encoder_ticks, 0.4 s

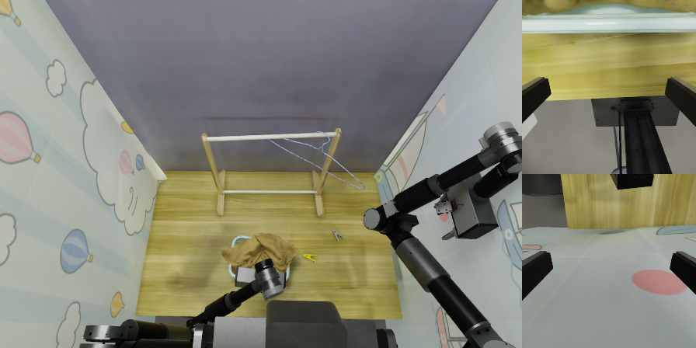R joints -27 107 116 -113 96 -150 10, 349 -409 467, -6 2 -100, 100 0 -6, 82. L joints -87 -109 163 -117 9 140 -63, 209 85 129, -7 7 -100, -8 -99 -7, 82. Camera 58 56 1307, 45 2 -89, 3 -100 -1
1739,3267,3370,757,3135,336,2166,82,1053,804,3902,715,2146,3639,1332,82

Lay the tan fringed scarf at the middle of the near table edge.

1739,3267,3370,757,3135,336,2166,82,1065,810,3912,718,2154,3627,1323,82
